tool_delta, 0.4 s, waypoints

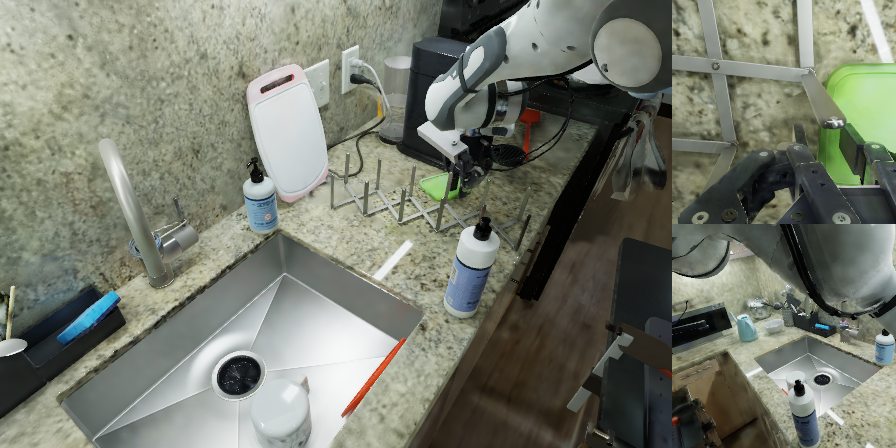R 297 610 833, 2 100 -2, -42 2 91, 32. Camera 795, 0 65 76, 100 0 0

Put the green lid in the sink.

R497511515497500501501
